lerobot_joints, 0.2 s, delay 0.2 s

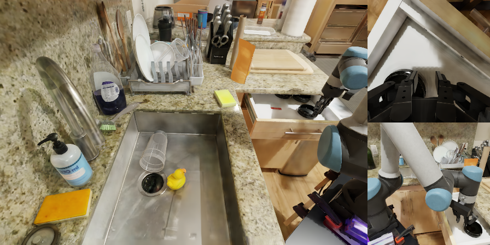R joints -242 -74 130 -147 -90 118, 322 -323 98, 0 -1 -100, 0 100 -1, 29. Camera 127 604 638, 61 -42 -67, -55 -83 1
{"j1.pos": -242.0, "j2.pos": -73.7, "j3.pos": 130.4, "j4.pos": -147.1, "j5.pos": -90.0, "j6.pos": 118.1, "grip.pos": 34}

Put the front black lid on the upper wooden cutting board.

{"j1.pos": -241.6, "j2.pos": -73.7, "j3.pos": 126.8, "j4.pos": -143.6, "j5.pos": -90.2, "j6.pos": 80.0, "grip.pos": 35}
